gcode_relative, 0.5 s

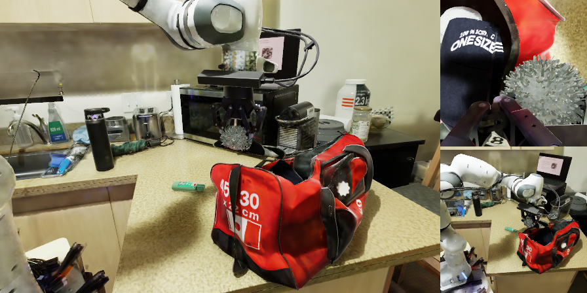R 513 -91 226, -6 2 -100, -41 91 4, 56. Camera 89 -506 427, 62 70 -34, 74 -67 -3

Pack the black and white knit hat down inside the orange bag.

G91 G1 X1.5 Y-60.9 Z-42.7 A-1.3 B2.3 C3.6 S16.8
